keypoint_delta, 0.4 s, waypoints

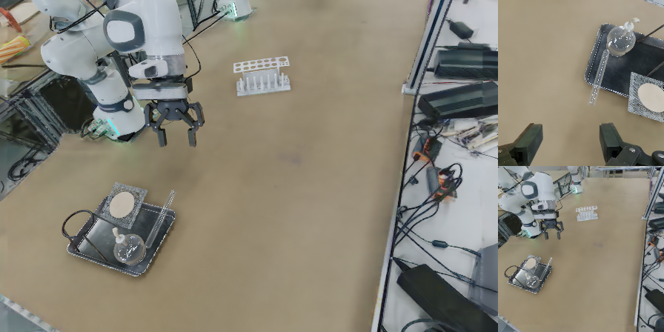R -255 553 569, -8 91 -40, -100 -7 2, 64. Camera 737, -8 75 65, 99 11 0

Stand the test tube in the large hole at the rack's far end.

R454606461474484458484497511
